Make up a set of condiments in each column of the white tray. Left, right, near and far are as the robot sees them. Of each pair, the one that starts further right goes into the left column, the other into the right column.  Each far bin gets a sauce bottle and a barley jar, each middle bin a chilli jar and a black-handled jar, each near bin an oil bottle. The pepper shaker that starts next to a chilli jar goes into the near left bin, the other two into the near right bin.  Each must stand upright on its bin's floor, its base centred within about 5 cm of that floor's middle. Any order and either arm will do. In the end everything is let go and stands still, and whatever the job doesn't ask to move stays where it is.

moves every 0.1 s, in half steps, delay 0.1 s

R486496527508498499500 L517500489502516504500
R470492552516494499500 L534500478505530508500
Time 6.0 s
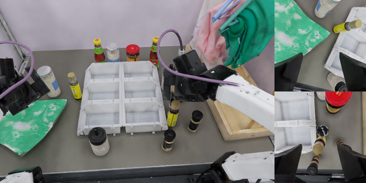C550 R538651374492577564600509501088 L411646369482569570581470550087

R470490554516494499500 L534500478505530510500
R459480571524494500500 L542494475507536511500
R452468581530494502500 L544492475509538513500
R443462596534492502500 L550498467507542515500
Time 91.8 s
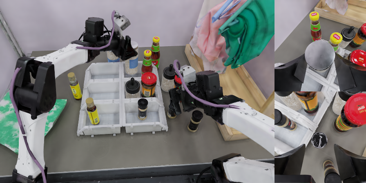C550 R540665379458560568585500553071 L497643433582526551553499415060

R489510513506500502500 L507572511
R489506509506500502500 L507574511
R489508509 L506580506
R490510505 L504580504
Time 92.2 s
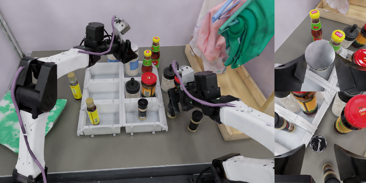C550 R539667381458559569585500552071 L497646434582524552553502415060

R490508503 L504574502
R490508503 L504568504
R490508503 L504564504
R490510503 L504566504
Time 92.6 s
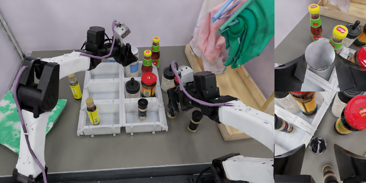C550 R539667382458559569585500552072 L497650434582524552553502415060

R490512503 L504570502
R490510501 L504570500
R490508501 L502566500494502502490
R490504499 L502560500
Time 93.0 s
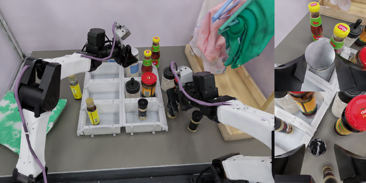C550 R538669383458559569585500552072 L498652434582523552553502415060

R490504499 L502554500
R492504497 L504552500
R492504497 L504552498494502502490
R494504498 L502552498494502504490
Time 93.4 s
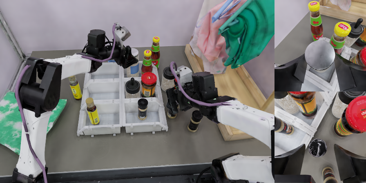C550 R538669383458558569585500552072 L498654434582523552553503415060

R496502500 L500538496494502502490
L500512498
L500496498
L502496498
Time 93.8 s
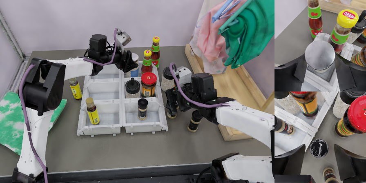C550 R537669383457558570585500552072 L498660434582525551553501415060

L502496498
L500496498
L500496498
L500496500
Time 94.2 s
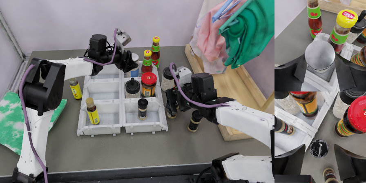C550 R537669383457557570585500552072 L498660434583525551552500415060

hold
hold
hold
L500496500
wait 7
R500500498500500500460 L500498500500500500523
R500500498500500500460 L500496500500500500522
R500500498500500500460 L500498500500500500521
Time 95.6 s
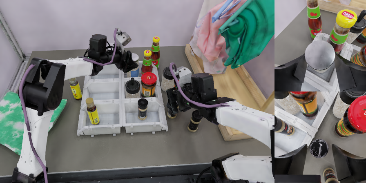C550 R537669383457558570585500552052 L498660434583524551552501414070

R500500500500500500460 L498504498
R500500500500500500460 L498510496494498504500
R500500500500500500460 L498510496494498504500
L496510498494498504500
